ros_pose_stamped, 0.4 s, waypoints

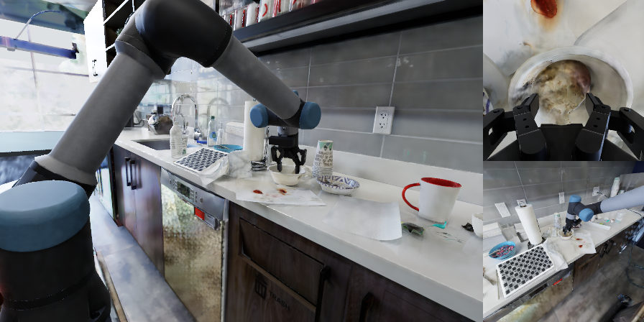R 745 143 59, 23 8 -97, -35 94 0, 60. Camera 18 -437 287, 62 75 -22, 77 -63 4
pose: {position: {x: 0.7447, y: 0.1430, z: 0.0586}, orientation: {x: -0.174, y: 0.977, z: 0.021, w: 0.123}}
gripper: {position: 0.0602}

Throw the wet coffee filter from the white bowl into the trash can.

pose: {position: {x: 0.7508, y: 0.1439, z: 0.0285}, orientation: {x: -0.174, y: 0.977, z: 0.023, w: 0.122}}
